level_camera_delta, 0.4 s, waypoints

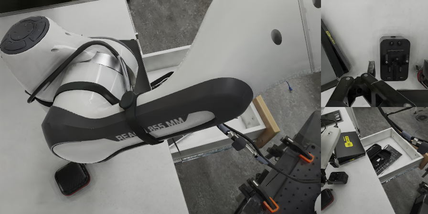R -161 567 227, 3 100 -1, -16 -1 -99, 71. Camera 632, 0 87 49, 100 0 0

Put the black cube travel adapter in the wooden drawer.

R500535503501500503501
